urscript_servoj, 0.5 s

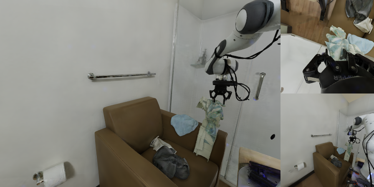R joints -45 28 -20 -103 9 127 8, 282 -577 146, -4 1 -100, 97 23 -3, 57. Camera 196 452 400, 64 -74 -21, -75 -66 0
servoj([-0.7933, 0.4901, -0.3489, -1.8024, 0.1586, 2.2102, 0.1482])
rq_move(90)

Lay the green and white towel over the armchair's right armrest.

servoj([-0.8701, 0.7146, -0.2800, -1.7238, 0.2562, 2.3793, 0.0683])
rq_move(205)
